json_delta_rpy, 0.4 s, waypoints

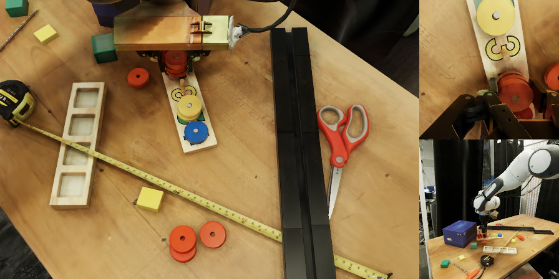R 692 -34 38, -2 0 -100, -62 78 1, 36. Camera 406 -336 568, 35 29 -89, 61 -79 -2

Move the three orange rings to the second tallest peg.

{"arm": {"position": {"x": -2.8, "y": 0.0, "z": -8.2}, "rotation": {"roll": 0.0, "pitch": -0.8, "yaw": 0.0}, "grip": 0.79}}
